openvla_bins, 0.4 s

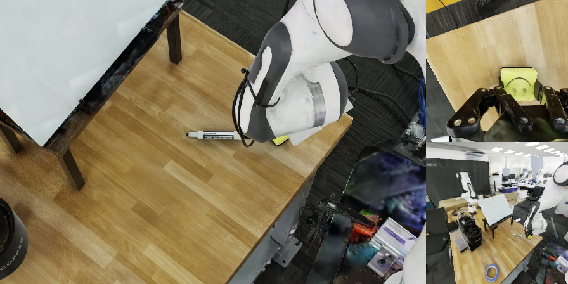R 138 -25 1317, 0 46 89, -82 51 -26, 49. Camera 1173, 0 -46 -89

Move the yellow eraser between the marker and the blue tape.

118 124 100 128 128 128 24
